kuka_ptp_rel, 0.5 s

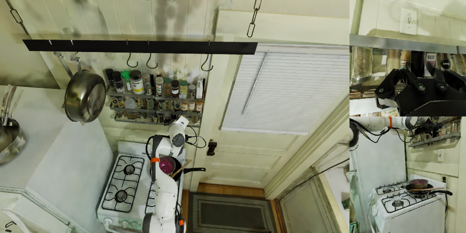R joints 12 17 -6 -67 20 145 -22, 811 124 540, 85 28 -45, -32 95 -2, 56. Camera -64 -77 1537, 66 14 -74, 22 -98 0

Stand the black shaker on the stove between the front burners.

PTP_REL {A1 -0.10, A2 0.05, A3 0.05, A4 0.16, A5 -0.01, A6 -0.19, A7 0.12}
GRIP(16.4)
